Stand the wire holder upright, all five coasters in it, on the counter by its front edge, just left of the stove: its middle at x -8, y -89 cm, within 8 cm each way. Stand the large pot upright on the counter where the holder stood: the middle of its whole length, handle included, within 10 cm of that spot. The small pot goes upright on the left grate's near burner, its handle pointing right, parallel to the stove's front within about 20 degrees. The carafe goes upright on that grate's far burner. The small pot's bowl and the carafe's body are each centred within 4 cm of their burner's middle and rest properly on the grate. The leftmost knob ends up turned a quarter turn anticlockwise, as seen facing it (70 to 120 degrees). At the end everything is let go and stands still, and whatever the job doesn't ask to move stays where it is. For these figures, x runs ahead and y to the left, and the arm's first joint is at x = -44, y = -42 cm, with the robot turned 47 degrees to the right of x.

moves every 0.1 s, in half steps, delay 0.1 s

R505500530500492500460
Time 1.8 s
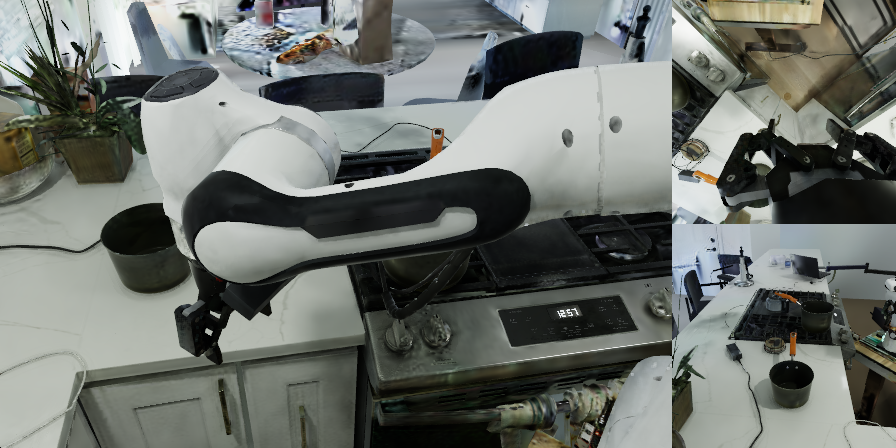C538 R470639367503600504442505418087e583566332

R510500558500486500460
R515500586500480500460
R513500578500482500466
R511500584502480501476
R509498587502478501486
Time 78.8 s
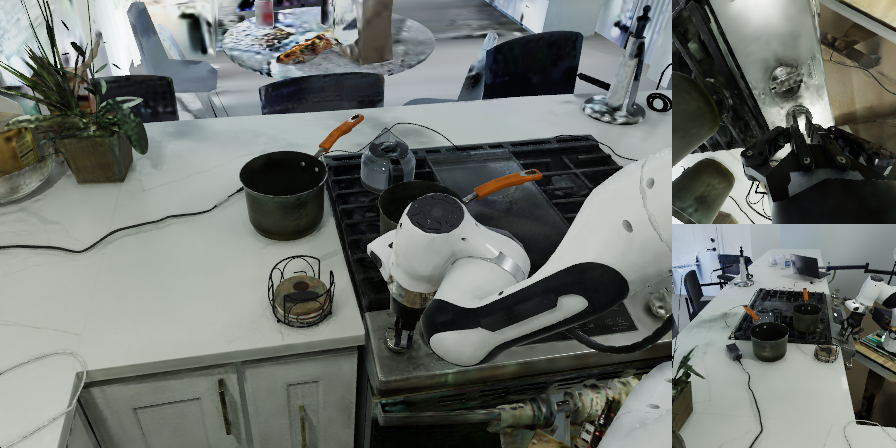C538 R529689413496596528488527405016e604567325

R496500499498444485490
R496500499496470493490
R496500499497482495490
R496500499497488497490
R496500499497490497490
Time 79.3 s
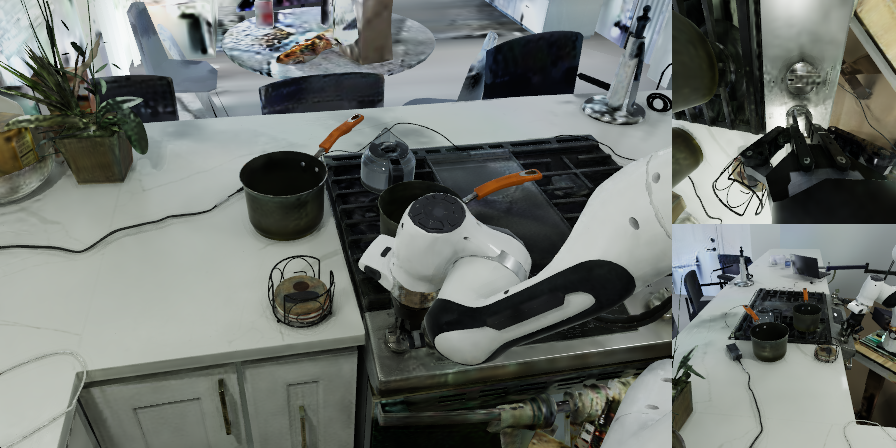C538 R529689413496596528517528406016e606567327

R496500499497490497490
R496500499497490497490
R496500499496494499490
R496500499496494499490
R496500499
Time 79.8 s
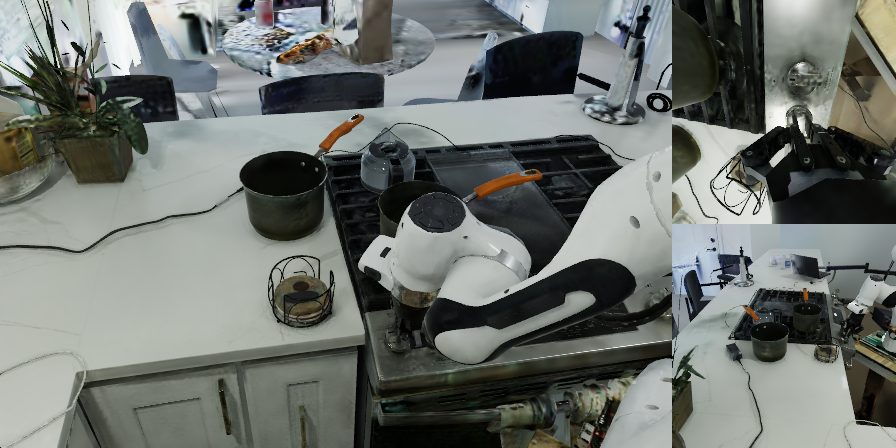C538 R529689413496596527519528406016e606567327

R496500499
R496500499
R496500499498496499526
R496500499498496499526
R496500499498496499525
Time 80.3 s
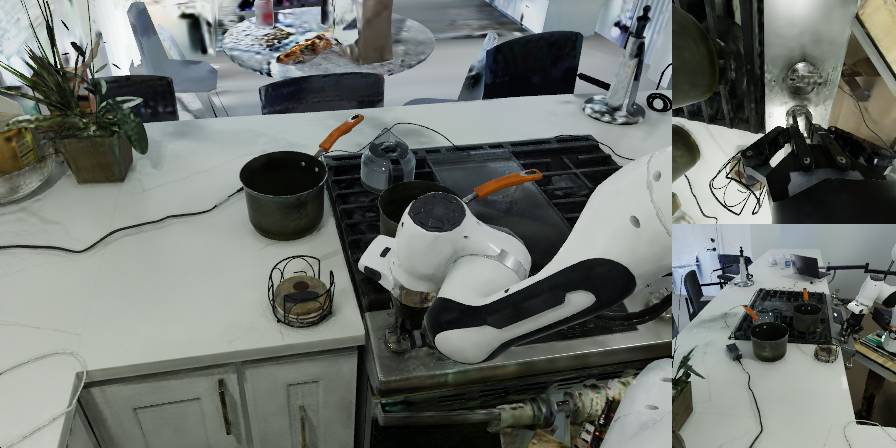C538 R529689413496596527520528406016e606567327

R496498501498496499516
R499496502498498499507
hold
hold
R503498497
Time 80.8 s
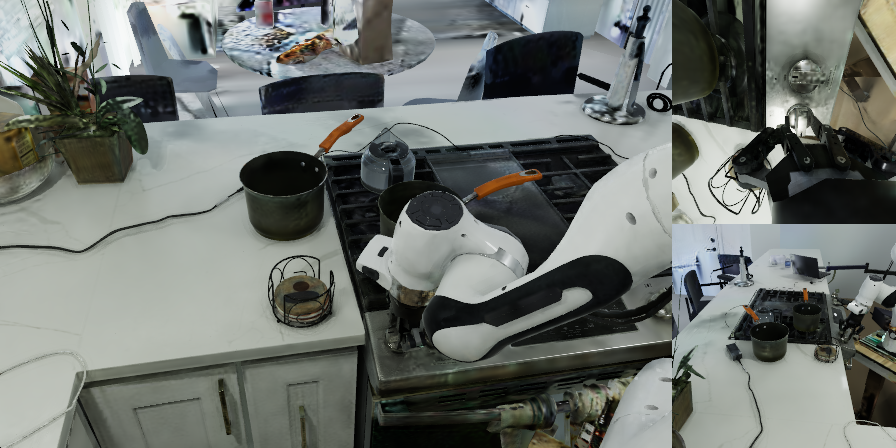C538 R528689414496596527521527406042e606567328

R503500497
R502500494
R501498496
hold
R502452486
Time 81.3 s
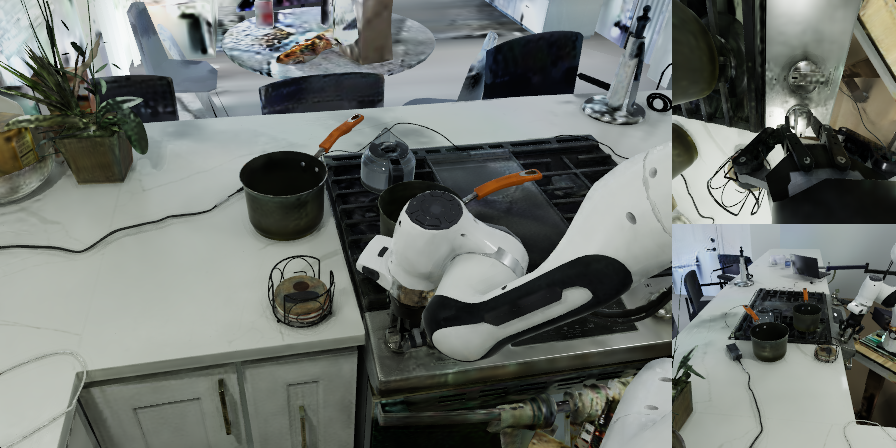C538 R528689413496596526522527406042e607567328

R503408472
R504366462
R506340454
R508378461503498505500
R509426473
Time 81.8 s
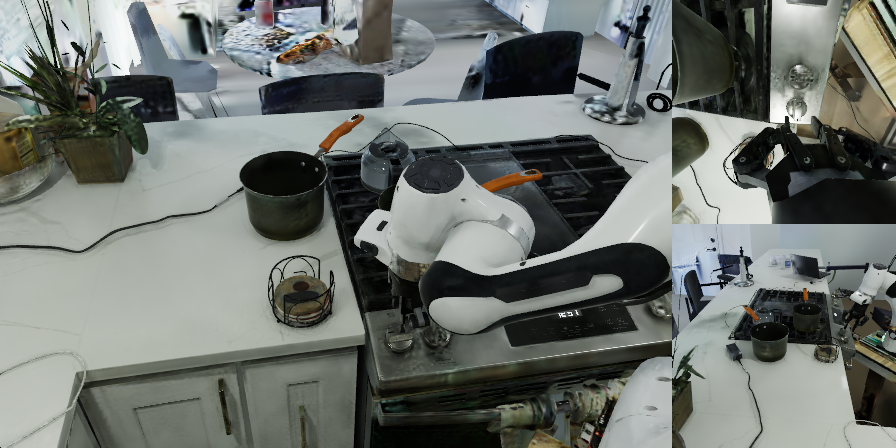C538 R528672410498597525521525405042e616570322

R508472484
R506498491
R504508493
R502508494
R502506494
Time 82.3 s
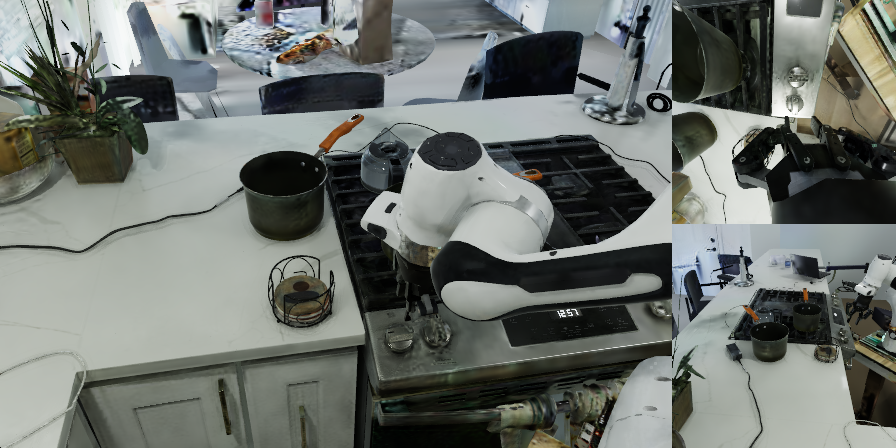C538 R529666407496597525522526406042e623573318

R501504498
hold
hold
R501498504
R501498504
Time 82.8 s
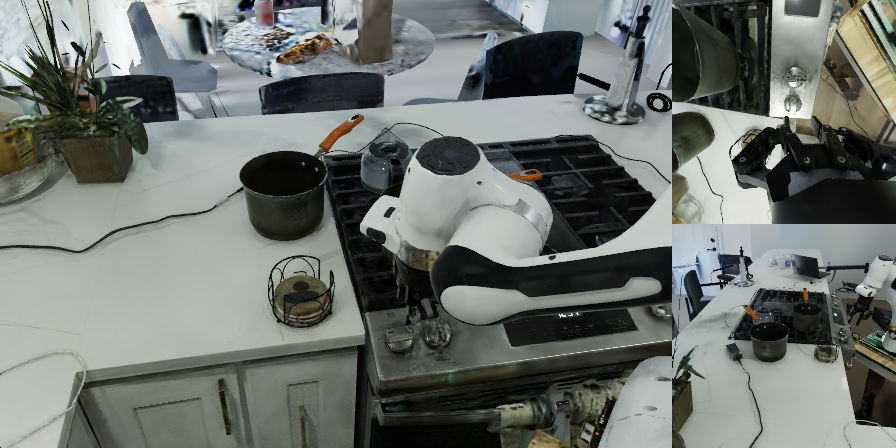C538 R529666407497597525522525406042e622573317

hold
hold
hold
hold
hold
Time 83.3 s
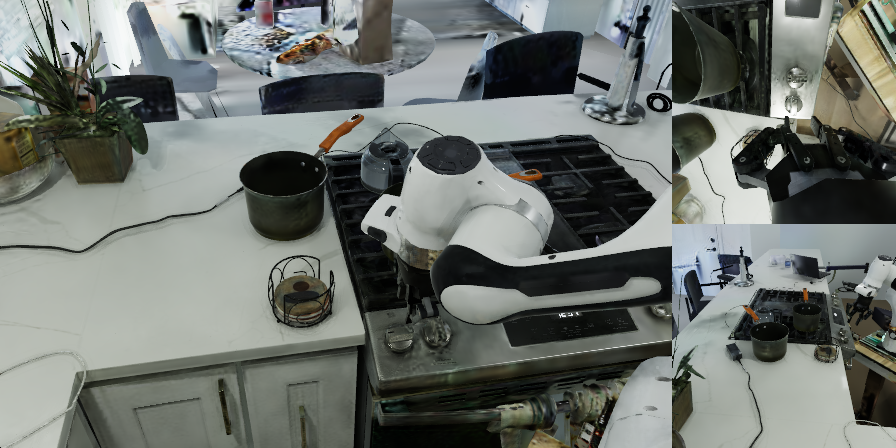C538 R529666407497597526522526406042e622573317

hold
hold
hold
hold
hold
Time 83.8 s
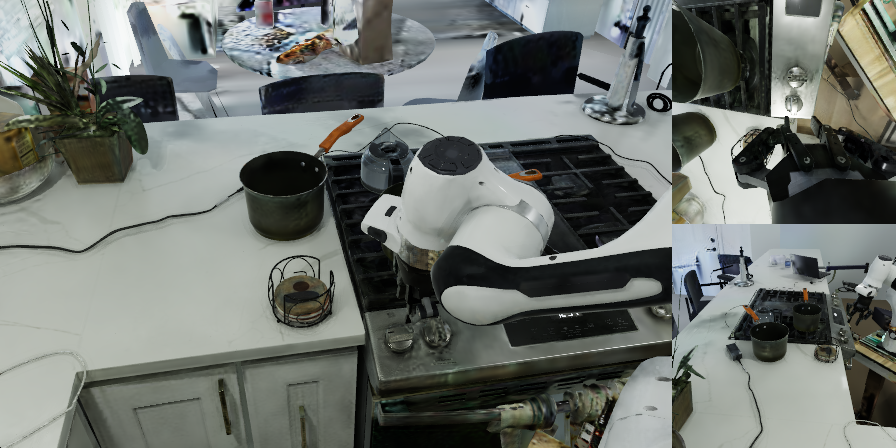C538 R529666407496597526522526406042e622573317

hold
hold
hold
hold
hold
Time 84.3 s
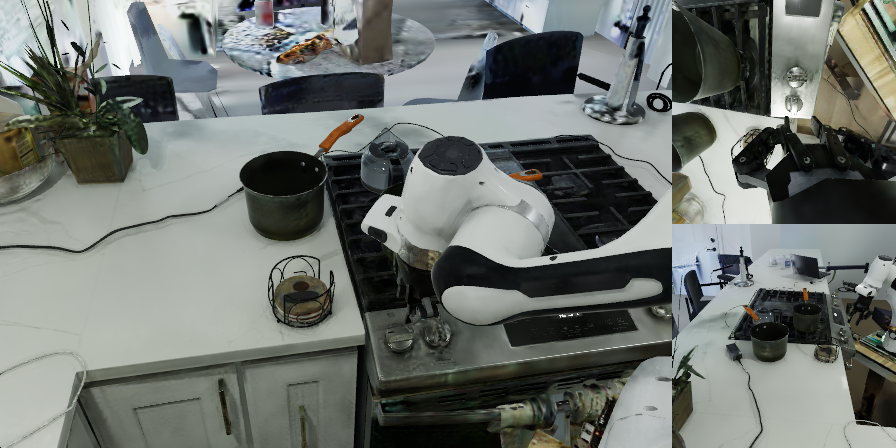C538 R529666407496596526522526406042e623573317

hold
hold
hold
